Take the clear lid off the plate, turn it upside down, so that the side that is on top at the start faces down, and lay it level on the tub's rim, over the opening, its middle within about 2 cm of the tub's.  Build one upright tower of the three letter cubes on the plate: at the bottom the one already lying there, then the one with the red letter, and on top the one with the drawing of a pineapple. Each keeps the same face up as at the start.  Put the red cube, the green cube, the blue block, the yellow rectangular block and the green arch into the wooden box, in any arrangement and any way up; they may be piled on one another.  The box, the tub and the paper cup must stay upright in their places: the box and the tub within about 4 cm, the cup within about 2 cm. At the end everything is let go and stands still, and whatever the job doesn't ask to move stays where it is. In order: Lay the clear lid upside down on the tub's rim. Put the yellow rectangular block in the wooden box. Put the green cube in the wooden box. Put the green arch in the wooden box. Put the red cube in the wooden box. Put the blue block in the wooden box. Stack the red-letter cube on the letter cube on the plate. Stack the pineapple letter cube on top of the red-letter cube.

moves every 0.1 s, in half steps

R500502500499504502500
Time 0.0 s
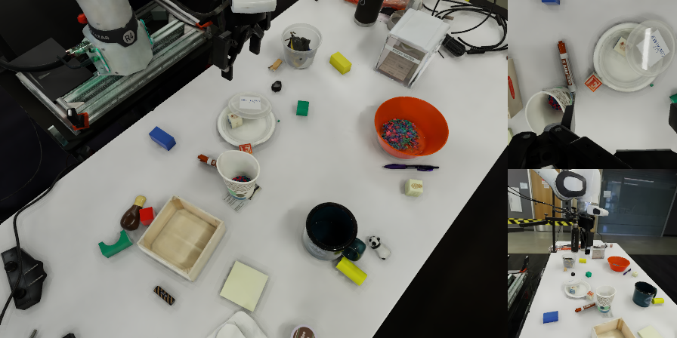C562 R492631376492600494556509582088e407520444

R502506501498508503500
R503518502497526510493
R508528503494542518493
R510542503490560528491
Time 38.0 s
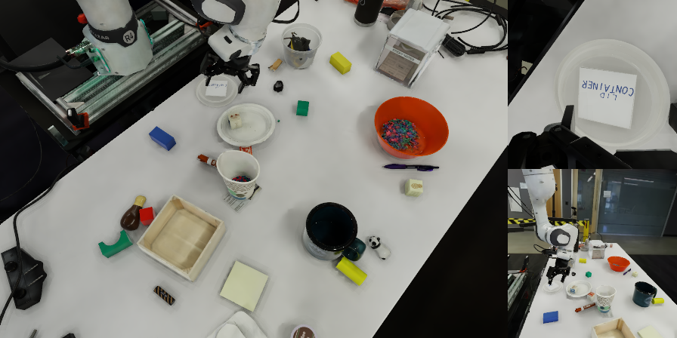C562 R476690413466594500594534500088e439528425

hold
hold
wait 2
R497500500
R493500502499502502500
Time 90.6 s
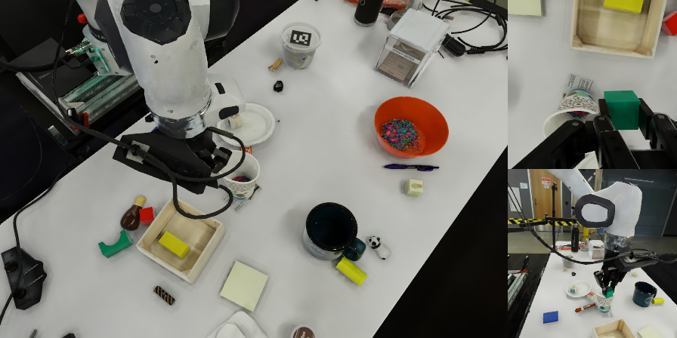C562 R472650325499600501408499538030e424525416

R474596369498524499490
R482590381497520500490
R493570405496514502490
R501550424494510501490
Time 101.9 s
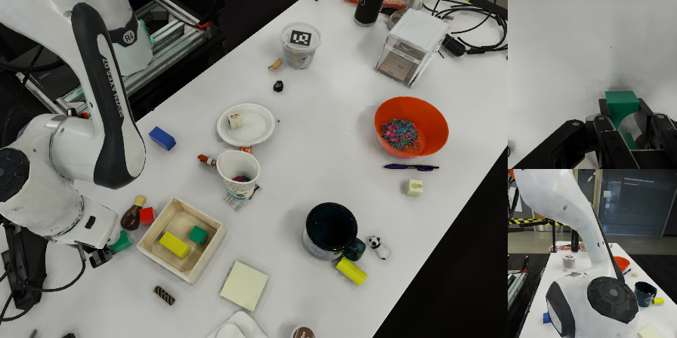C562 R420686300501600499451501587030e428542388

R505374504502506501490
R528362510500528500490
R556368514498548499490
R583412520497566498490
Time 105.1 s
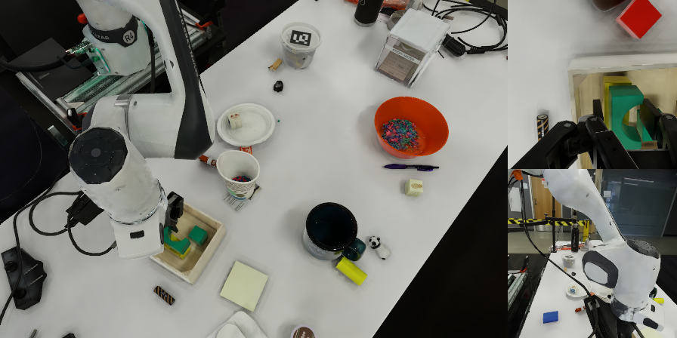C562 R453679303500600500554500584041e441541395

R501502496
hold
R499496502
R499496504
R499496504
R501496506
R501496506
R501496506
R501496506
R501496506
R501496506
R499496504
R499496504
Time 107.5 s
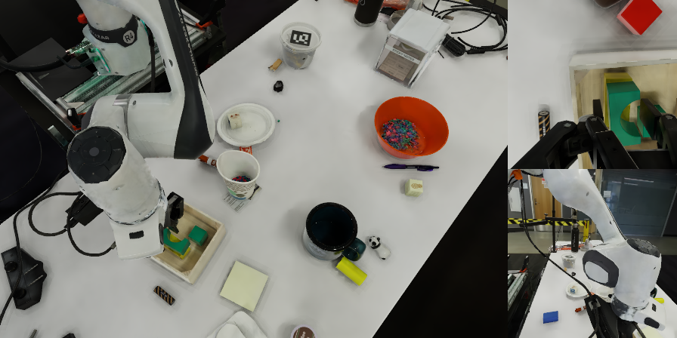C562 R454677302501600499554500584041e440540396

R489422507500492500500
R469434524501474496505
R453452540502456491505
R436476554503440487507
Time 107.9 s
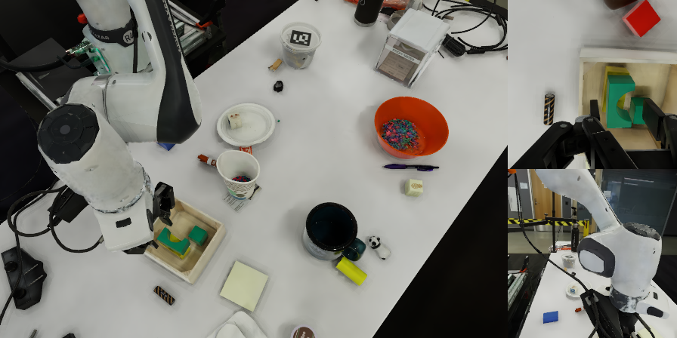C562 R451669304506600498541500591046e434535400

R429490561501432483500
R433498562499428479508
R438500558499428476500
R451510553496432476505
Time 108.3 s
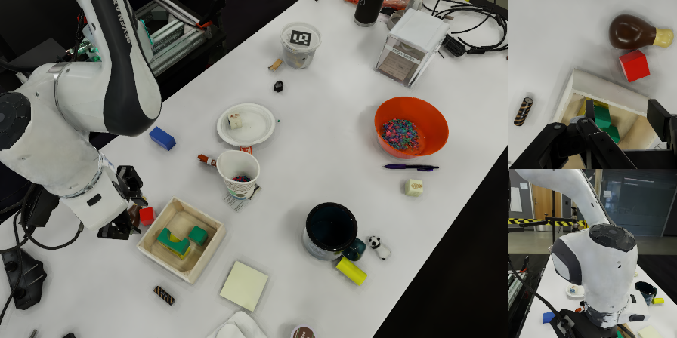C562 R440669312516599502505498600054e425531402

R460522550497436478500
R478538544498450483500
R491552537500462487500
R504552524502476491500
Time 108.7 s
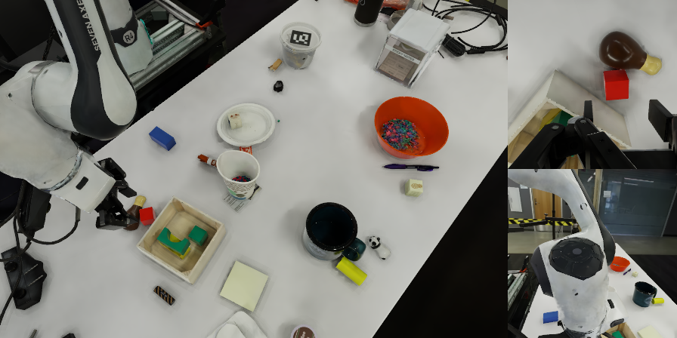C562 R435673318524597505480500598056e421530402

R507552511501486496500
R506542499501494498500
R501532493
R497522490
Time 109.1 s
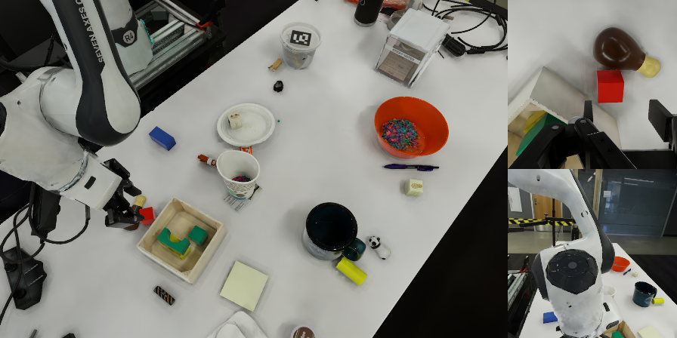C562 R437677320526596506475500597056e421532400

R497516488
R497514488
R499514489
R499512489
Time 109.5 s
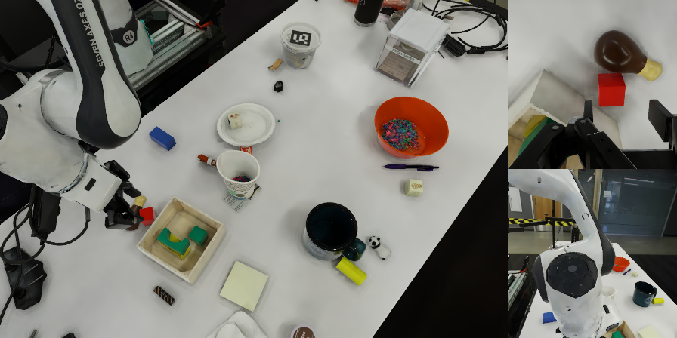C562 R436679320526596506475500597056e422532399

R500508490
R501504493
hold
hold
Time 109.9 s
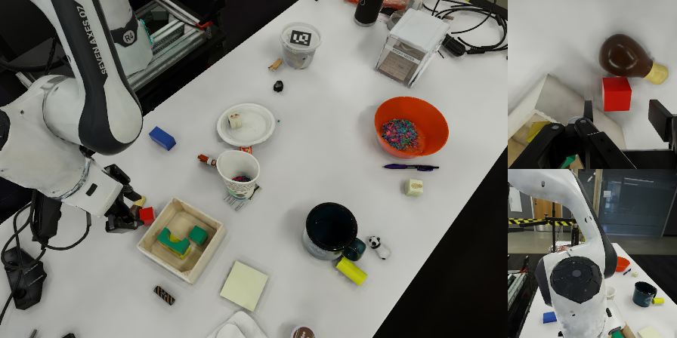C562 R436680318525597506476500597056e423533397

R500496503
R502496504
R502496504
R502496504
R502496504
R502496504
R502496504
R500496503
R500496503
R500496503
R500496503
R500496503
R500496503
R499498504
R499498504
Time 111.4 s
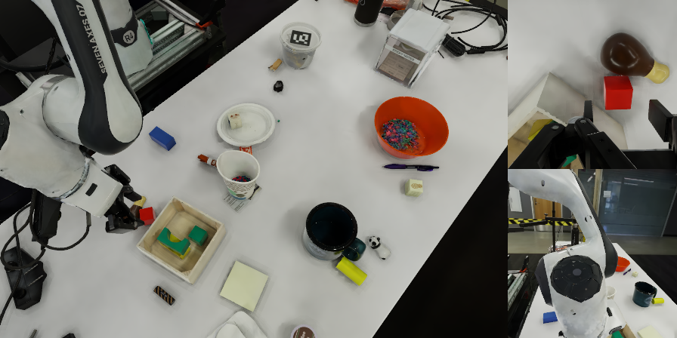C562 R436679318525597506475500597056e423533397

R501500506
R499500504
R499500504
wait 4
R503502500502498501500
R504506501
R507516501
R510526500502496501500
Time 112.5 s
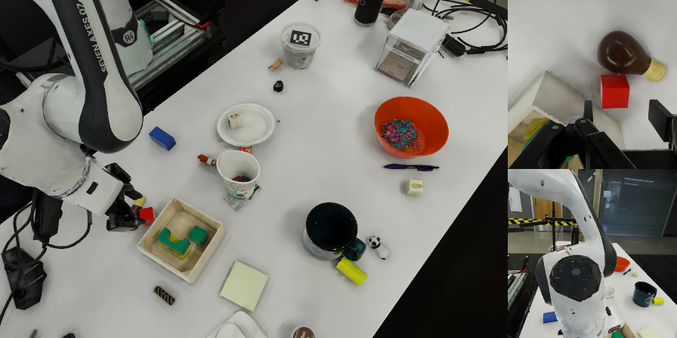C562 R437679319526596507475500597056e423533397

R510540500
R510554497
R505556494
R500554490
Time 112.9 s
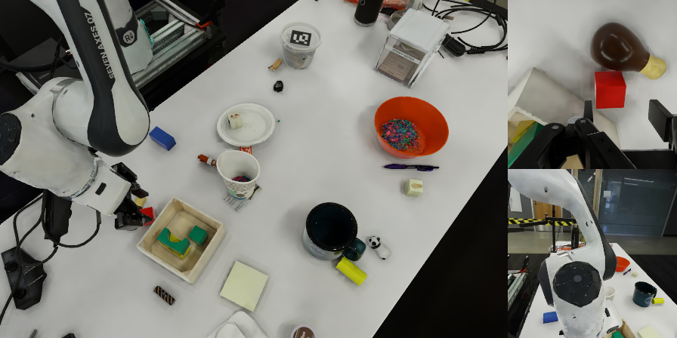C562 R439683322527596509475498597056e424534396

R496542482496498505500
R497532478495498503500
R497524475495498503500
R497520475495498503500
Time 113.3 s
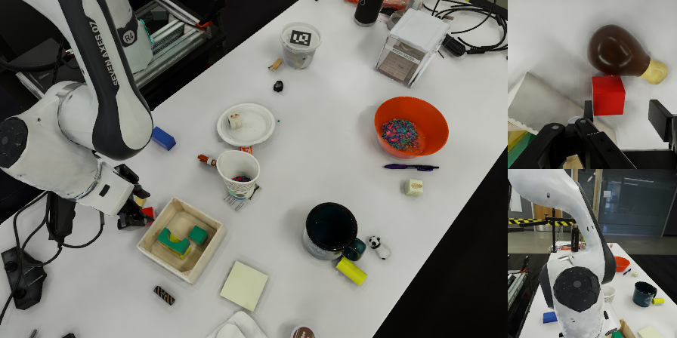C562 R439685322526596509474498597056e424535394

R497520475495498503500
R497520478495498503500
R498520480
R499516489
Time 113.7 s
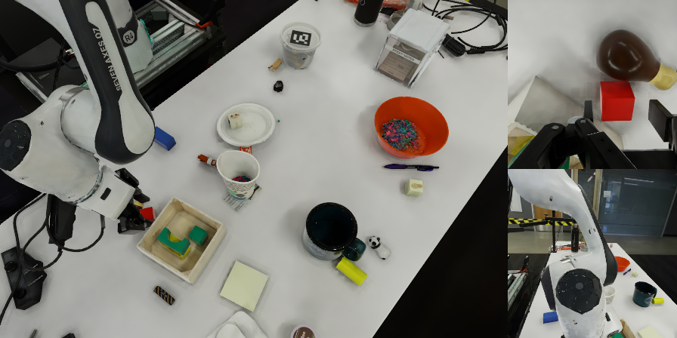C562 R439687320525596507474499596056e425537393

R499510492
R500502497
hold
R502494501
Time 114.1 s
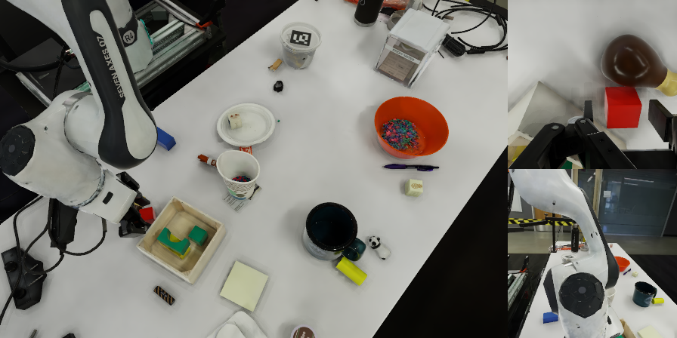C562 R439688319525597507474500596056e426538392

R500494503
R500496503
R500496503
R500496503
R500496503
R502496504
R500496503
R500496503
R500496503
R500496503
R499496504
R501498506
R501498506
R501500506
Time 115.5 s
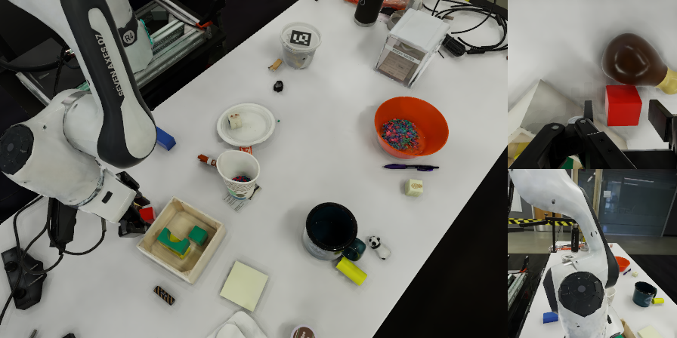C562 R439688319525597507474500596056e425537392

hold
hold
R499500502500500500460
R500500500500500500460
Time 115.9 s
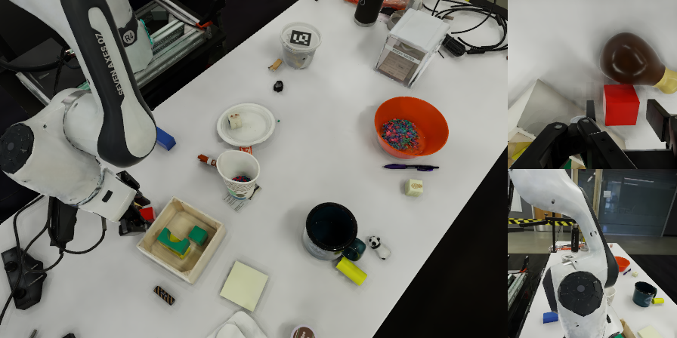C562 R439688320525597507474500596048e425537392

R498500499500500500460
R498500499500500500460
R498500499500500500467
R500500500500500500471
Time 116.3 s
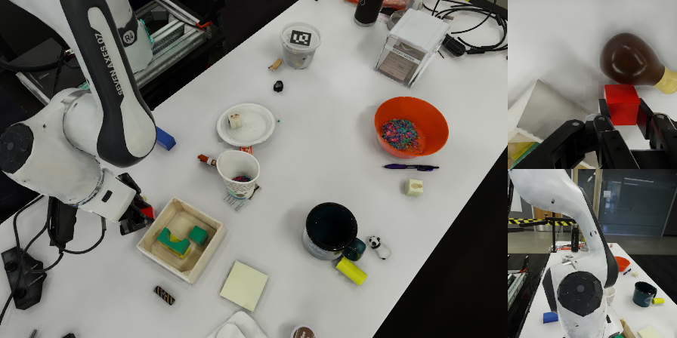C562 R439688320525597507474500596030e425537392

R500500500500500500471
R500500500500500500471
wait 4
R500484500
R500468500
R500420500
R498380503
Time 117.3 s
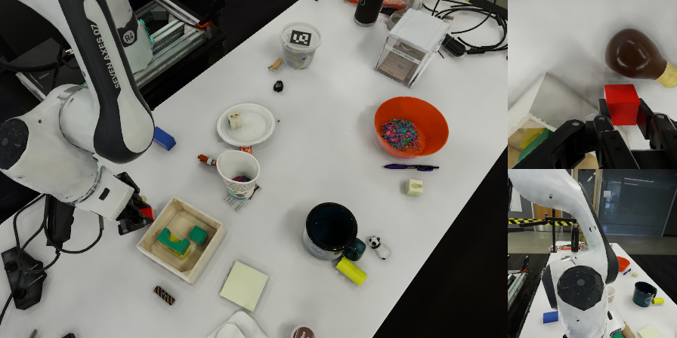C562 R439683318526597506473502596030e424535395

R502364507504494501490
R511364512504488501490
R530404511505470504490
R542444508505454507490
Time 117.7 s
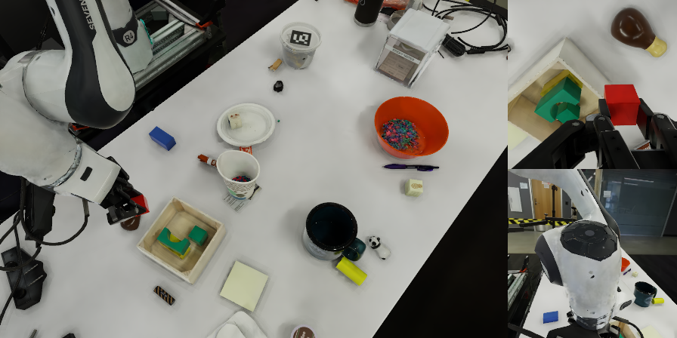C562 R442664317527596507463503593030e419528405

R554480499507438508490
R561500487504426508490
R561510477504424508490
R558518472504426508490
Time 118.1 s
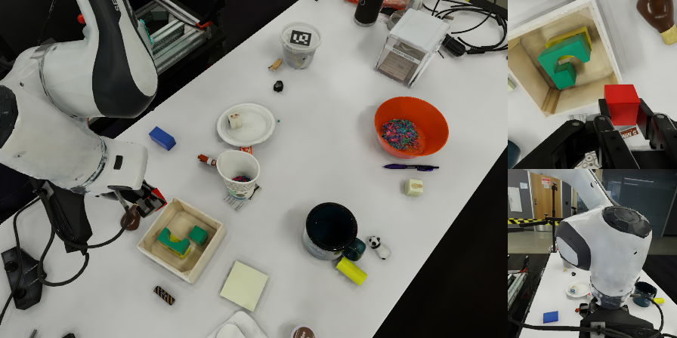C562 R452660318523596515434504575030e421529405

R546522470505436509490
R538522471505444509490
R524520476505458509490
R515518478505470509490
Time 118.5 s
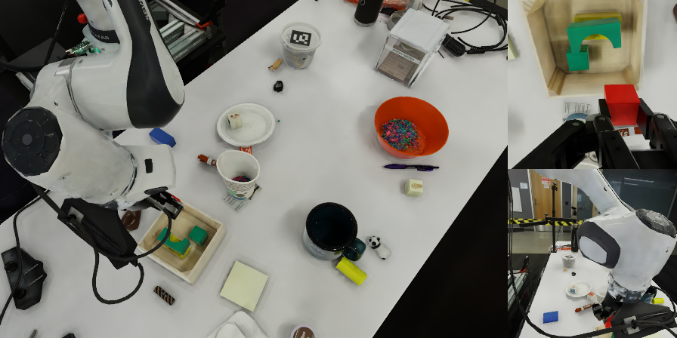C562 R458661316518596520417504555030e424532400

R505516484505480509490
R497516488505488509490
R495522491505492509490
R493530492504494508490
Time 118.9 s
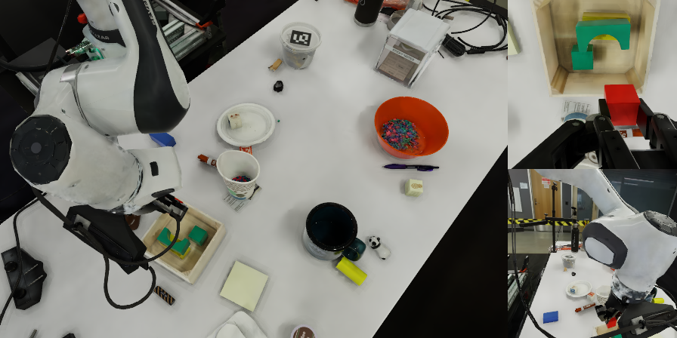C562 R459662315517596521414504551030e425533399

R493546492504496508490
R495560491504496508490
R496578489504498508490
R498590486501498508490
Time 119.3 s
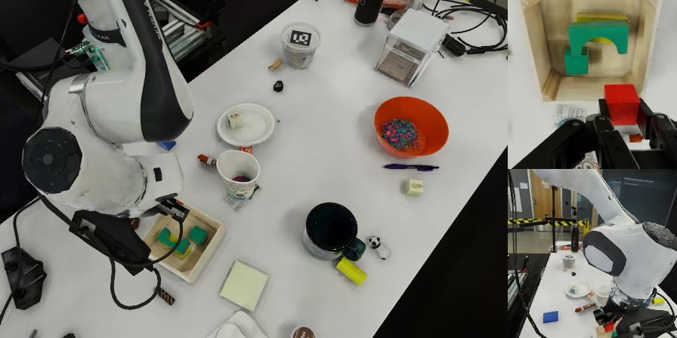C562 R458667316515596523413502550030e427535396

R501592483501498506490
R501590483
R504574482
R502560481
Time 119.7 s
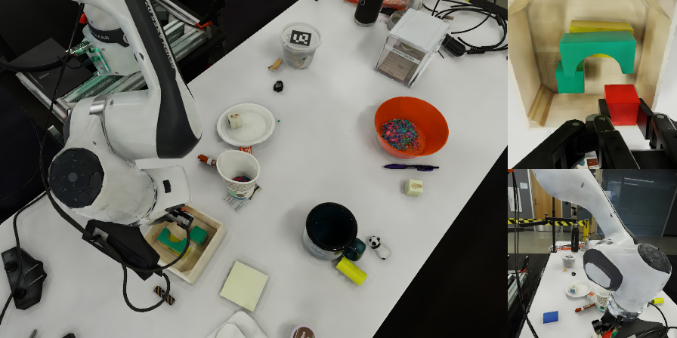C562 R458678316513596523413500549030e429539392

R505546481
R505538481
R505530481
R504526482e499520476
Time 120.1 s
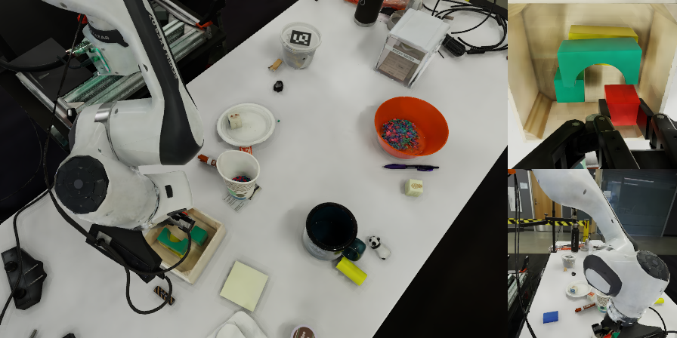C562 R458681316513596523413500549030e430540390

R505522484e497518478
R502522484
R498520486499500504514
R498520486499500504509
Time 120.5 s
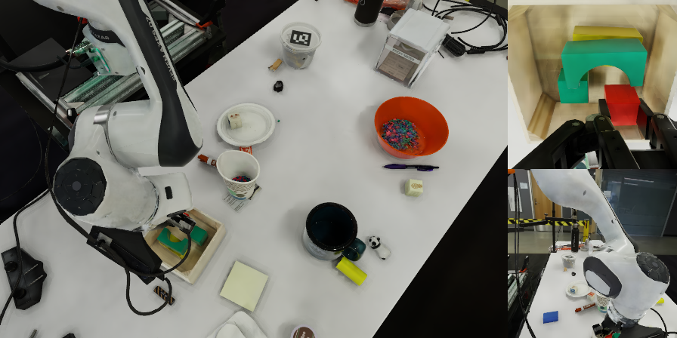C562 R459681315515596523413502549033e429541389

R497518488501500506509
R497516490
R498510493
R497502498
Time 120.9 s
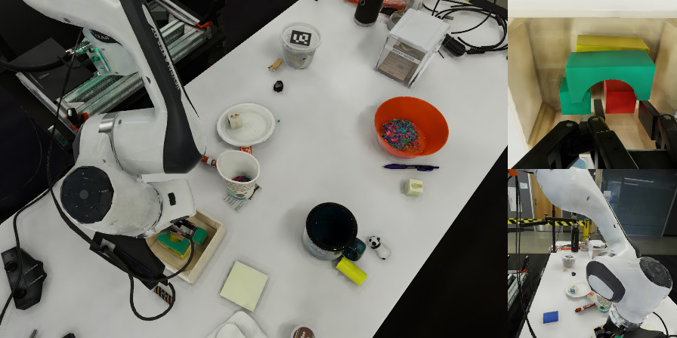C562 R459684314513597523413500549038e430543387

R499498502
R500494503
R499494504
R499494504
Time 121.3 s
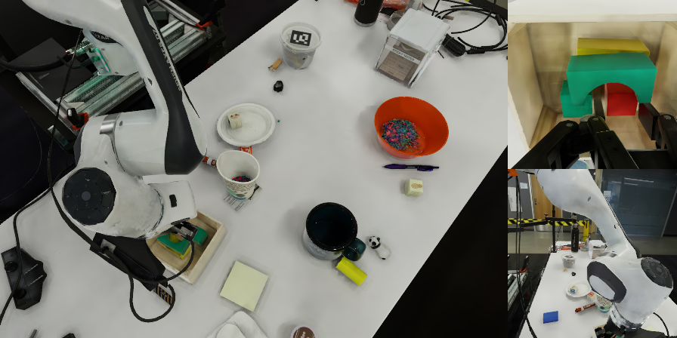C562 R459684313512597523413499549038e430543387

R499494504
R499494504
R499494504
R499494504
R499494504
R499494504
R499496504
R499496507
R498498506
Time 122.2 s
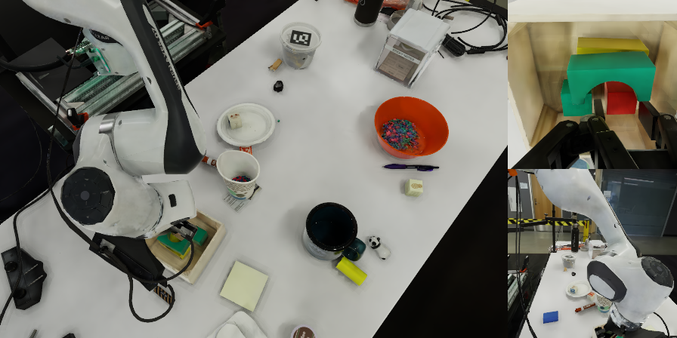C562 R459684313512597523413499549038e430543387

R499498504
R499500504
R499500504
hold
hold
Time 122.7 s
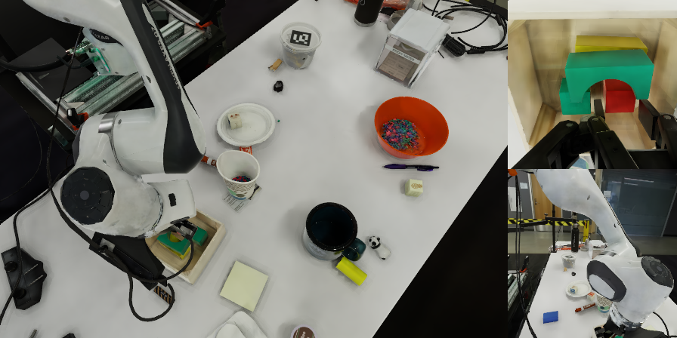C562 R459683314512596523413499549038e430543387

hold
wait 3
R501484498
R501466498
R500432500
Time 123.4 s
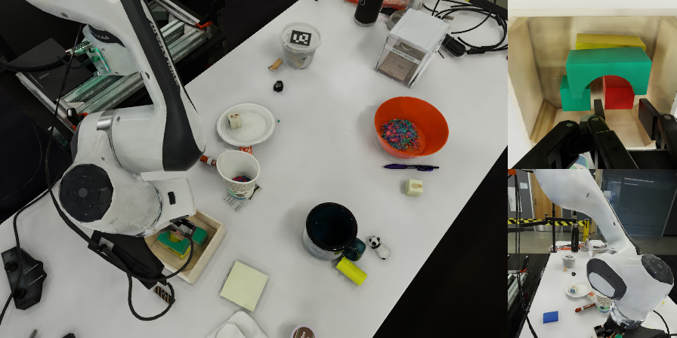C562 R459681314512597523413499549038e429541389

R499402504500502500500
R494410518498516506505
R485432534496530512505
R480468561495546522508
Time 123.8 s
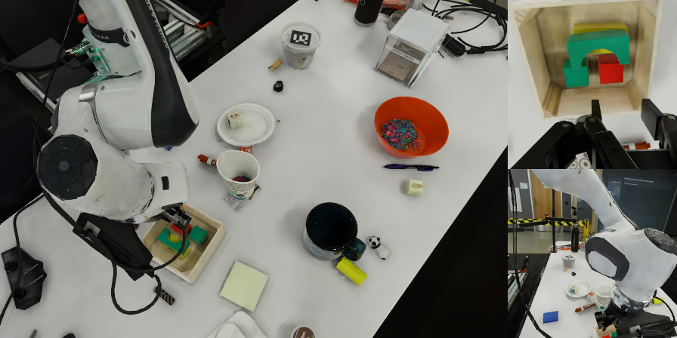C562 R458669316511597521418497557044e426535396

R478494579494558526505
R480510586491566531508
R479514588488572531505
R477512587487574533507
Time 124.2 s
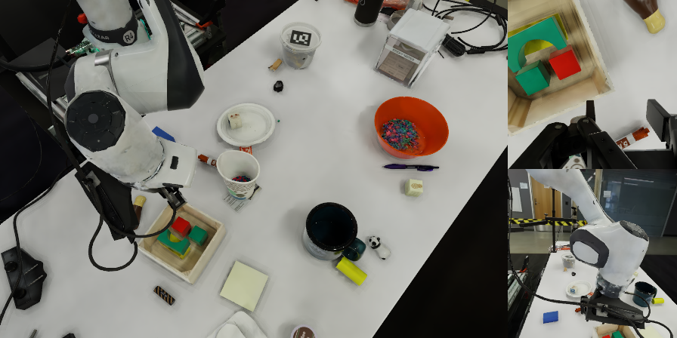C562 R455670329501598518442486580053e425530404

R476508585485574532500
R475504583486574530508
R477504581485574529505
R478502579485576529507
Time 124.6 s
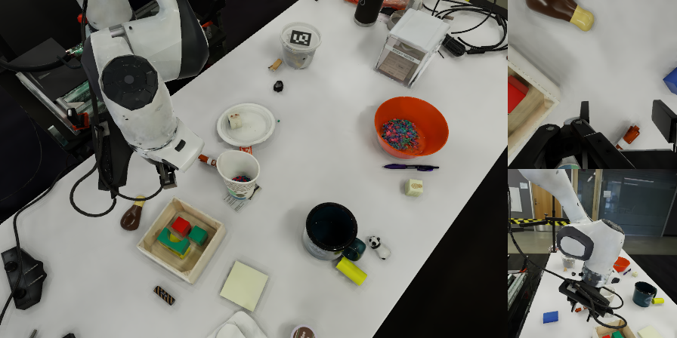C562 R451672343489598516479482596062e424526412

R479504578484576530500
R482504578485576529508
R482504578485576529505
R482504578488574528507
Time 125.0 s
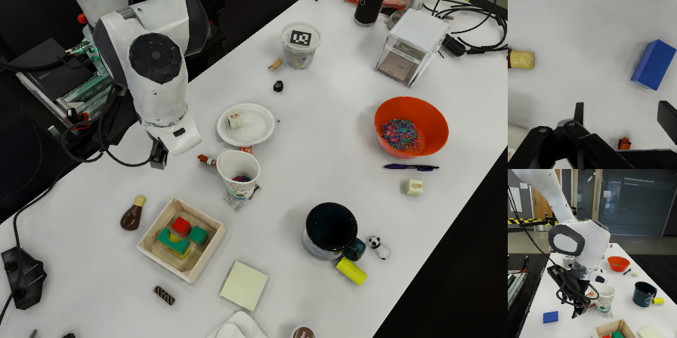C562 R447673356478596516519488597071e422524417

R479502578489572530500
R481504569492564527505
R484506559491556524500
R484524543494540518500
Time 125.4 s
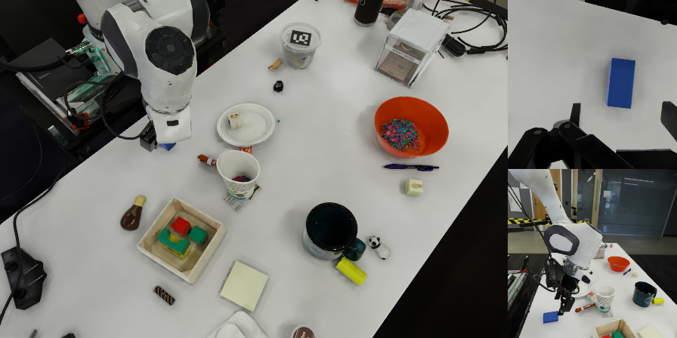C562 R444675367471593521550496586076e421524419

R482540532496528512500
R481558523497516508500
R483574512495508503500
R488572503496504502500
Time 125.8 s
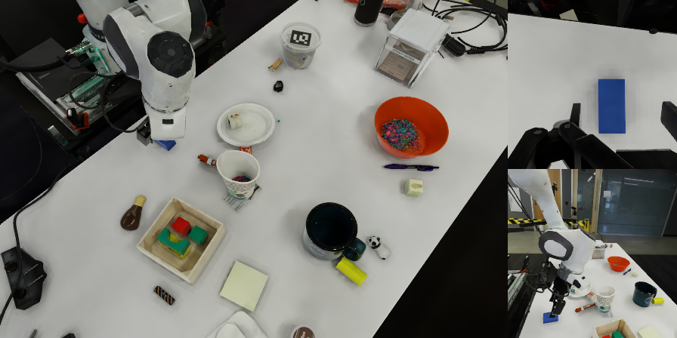C562 R440681373470593523557499582076e423524418

R488566496
R494546488
R498532483
R502520481
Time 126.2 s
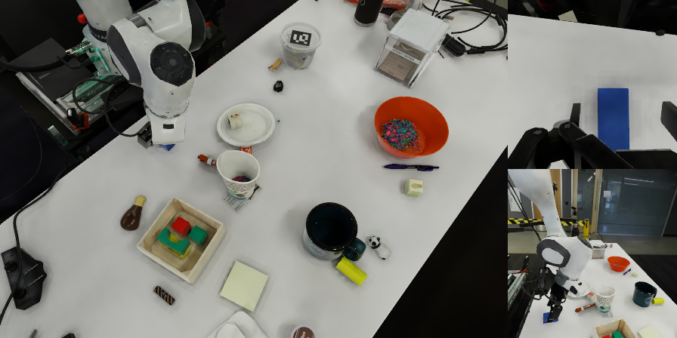C562 R438687375469592523557499582076e426526414

R503514480
R506512479
R506512479
R504512482
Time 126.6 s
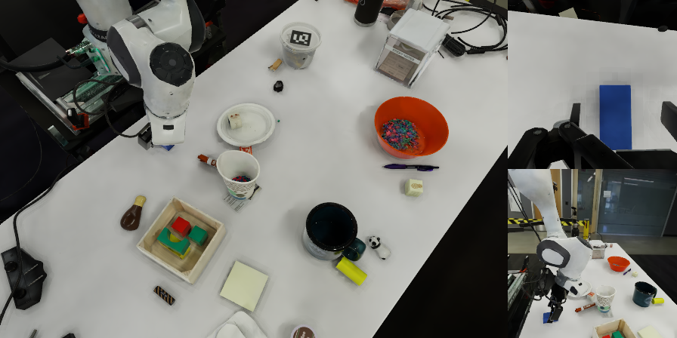C562 R439687374469593522557499582076e427527414

R501510486
R503506490
R504502495
R504500498
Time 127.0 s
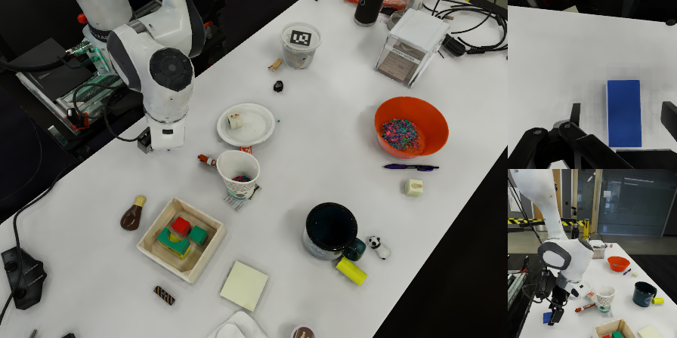C562 R439688372469593522558500581076e428527412

R503498502
R502498504
R502498504
R502498504
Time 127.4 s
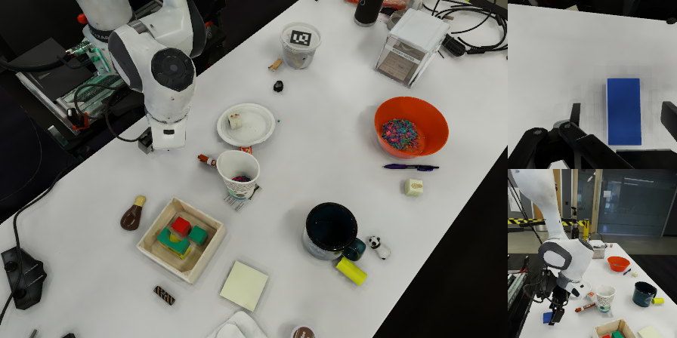C562 R439688372469593521558500582076e429528412

R500498503
R500498503
R500498503
R500498503
R500498503
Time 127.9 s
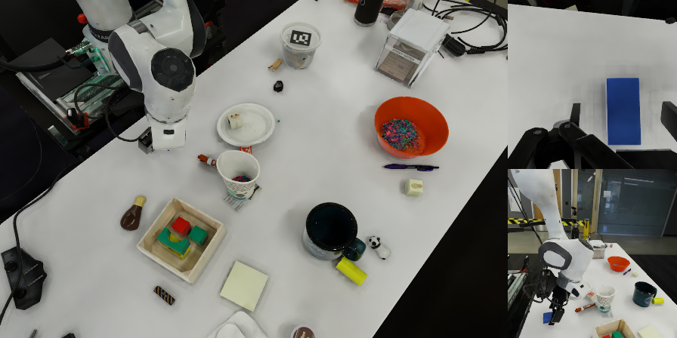C562 R439688372469593522558500581076e429528412

hold
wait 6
R500498503500500500460
R500498503500500500460
R499498502500500500460
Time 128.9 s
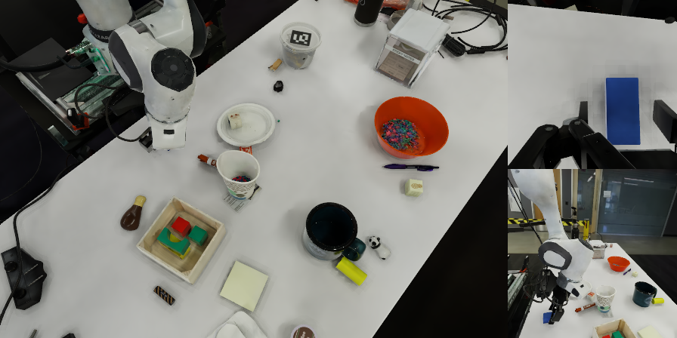C562 R439688372469593522558500581059e429528412

R498498503500500500460
R498498503500500500460
R499498502500500500460
R499498502500500500464
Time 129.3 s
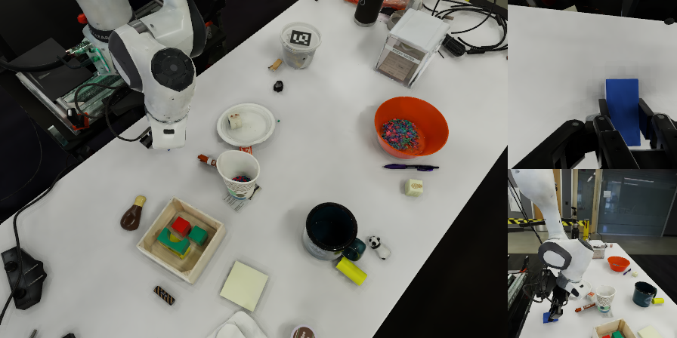C562 R439689372469593522558500581030e429528412

R500498500500500500471
R500498500500500500471
R500498500500500500471
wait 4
R500482500
R500466500
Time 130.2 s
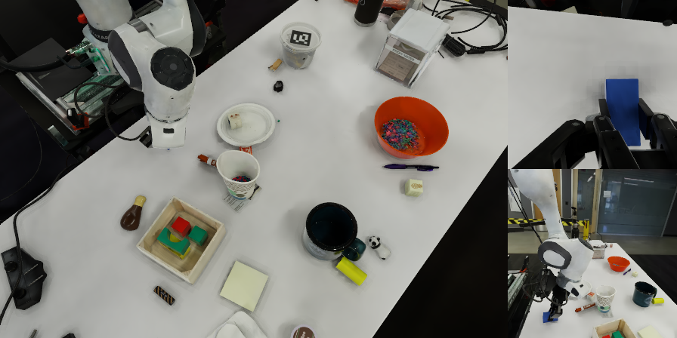C562 R439688373469592522558500581030e427527414

R500420497
R501380496
R506366477
R512368459496496499490
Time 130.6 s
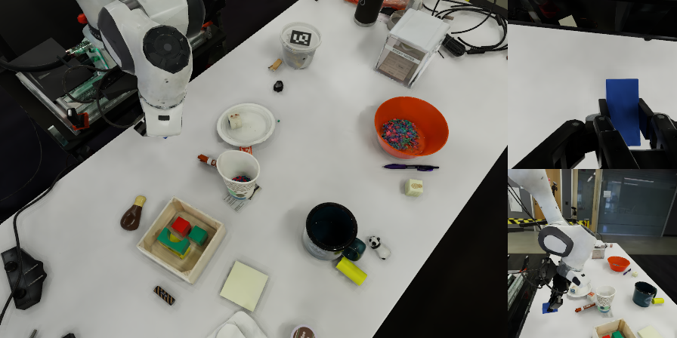C562 R440673372470592524559498581030e419523421

R526404416496494499490
R537442379494492501490
R547478341498488503490
R555502319501488506490
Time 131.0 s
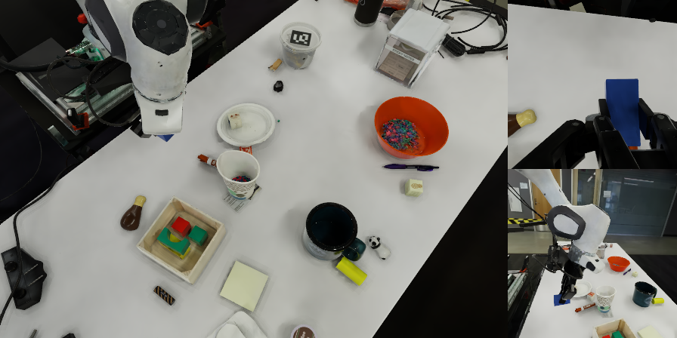C562 R446660358472594519557500582030e416522424

R562520306504488508490
R567532300507488508490
R566536307507490508490
R563538315507490508490
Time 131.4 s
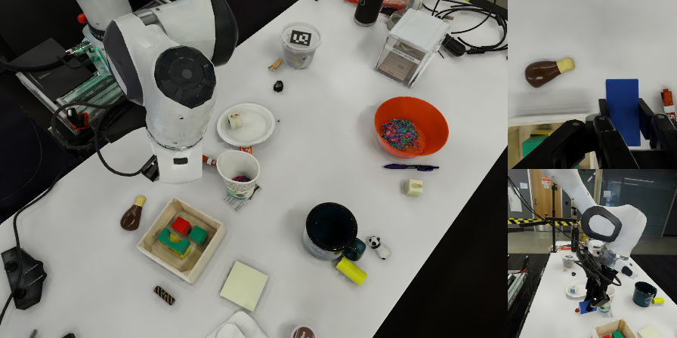C562 R455659333470594518554501584030e429529410

R556538340506490505490
R548536362506490505490
R538534397506492502490
R528532423506494502490
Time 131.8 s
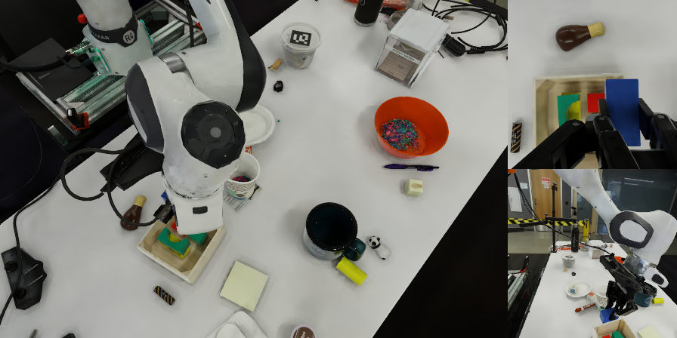C562 R461660316468593517551502586030e438537399

R520530449504496501490
R513530467
R510538477
R506546482
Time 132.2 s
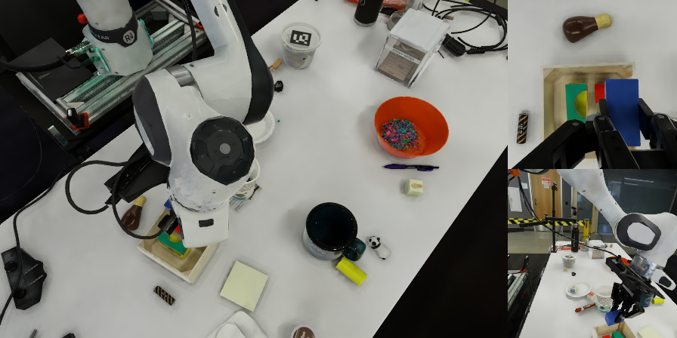C562 R463661313467593517551502586030e441540397

R505562484506498499490
R505578484
R506590482
R507596478
